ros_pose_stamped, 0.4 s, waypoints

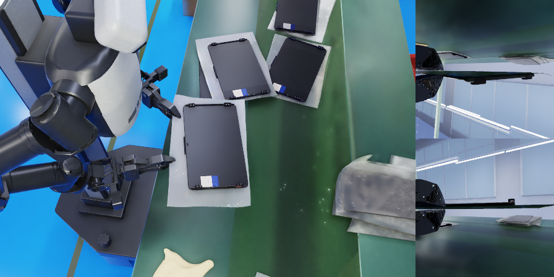R 200 -92 149, 92 37 -6, -6 -1 -100, 3. L 187 90 147, 84 -53 -6, 7 1 100, 3. Camera 404 -660 1242, -7 52 -85, 99 14 0
right_pose: {position: {x: 0.2002, y: -0.0922, z: 0.1487}, orientation: {x: -0.602, y: 0.412, z: -0.378, w: 0.571}}
right_gripper: {position: 0.0028}
left_pose: {position: {x: 0.1873, y: 0.0896, z: 0.1473}, orientation: {x: 0.628, y: 0.367, z: 0.317, w: 0.609}}
left_gripper: {position: 0.0029}

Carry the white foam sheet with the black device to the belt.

right_pose: {position: {x: 0.2255, y: -0.0953, z: 0.1576}, orientation: {x: -0.603, y: 0.413, z: -0.377, w: 0.569}}
right_gripper: {position: 0.0000}
left_pose: {position: {x: 0.2137, y: 0.0864, z: 0.1568}, orientation: {x: 0.628, y: 0.367, z: 0.316, w: 0.609}}
left_gripper: {position: 0.0000}
